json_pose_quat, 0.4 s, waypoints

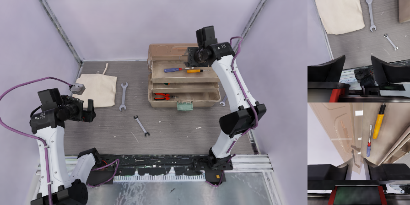R 459 -170 312, 67 4 -75, -75 0 -67, 37. L 205 335 216, 64 -12 -76, -18 -98 0, 90. Camera -112 -5 864, 49 1 -87, 0 -100 -1
{"right": {"position": [0.459, -0.170, 0.312], "rotation": [0.264, -0.667, 0.654, -0.241], "gripper": 0.037}, "left": {"position": [0.205, 0.335, 0.216], "rotation": [0.030, 0.933, -0.087, 0.347], "gripper": 0.090}}

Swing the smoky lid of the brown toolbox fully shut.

{"right": {"position": [0.438, -0.168, 0.295], "rotation": [0.242, -0.677, 0.657, -0.227], "gripper": 0.000}, "left": {"position": [0.208, 0.335, 0.217], "rotation": [0.031, 0.932, -0.081, 0.351]}}
